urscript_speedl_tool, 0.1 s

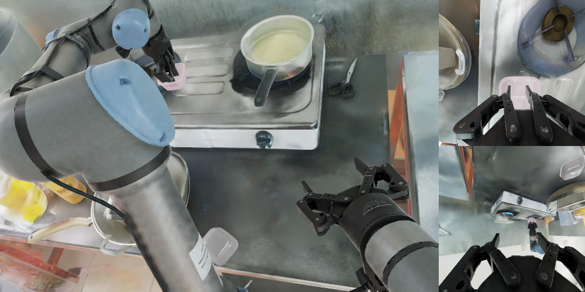R 39 532 294, -28 43 85, -95 0 -31, 87. L -324 666 748, 0 100 0, 5 0 100, 36. Camera 843, -22 79 57, 96 27 0

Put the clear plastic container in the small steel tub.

speedl(in_tool([0.000, 0.000, 0.000, 0.00, 0.00, 0.00]), a=5) # right
rq_move(0) # right
speedl(in_tool([-0.372, -0.121, -0.371, -0.21, -0.22, 0.98]), a=5) # left
rq_move(148) # left
